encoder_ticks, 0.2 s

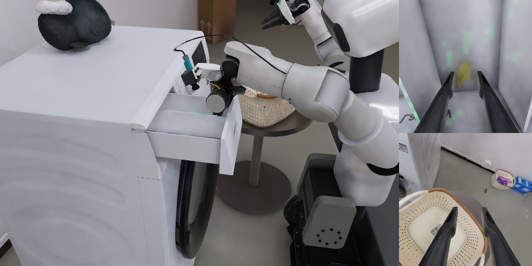R joints -124 -104 73 13 81 36 80, 212 -469 847, 82 -19 -55, 4 -92 38, 27. L joints -136 21 -131 36 -141 16 83, 352 113 792, 20 -4 -98, -19 -98 0, 27. Camera 324 762 1190, 8 -83 -56, -100 -10 0
633,868,2875,2198,2970,2455,2961,27,496,2282,562,2453,441,2234,2996,27

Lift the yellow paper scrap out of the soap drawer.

633,868,2875,2198,2970,2455,2961,28,497,2283,558,2449,442,2233,3003,27
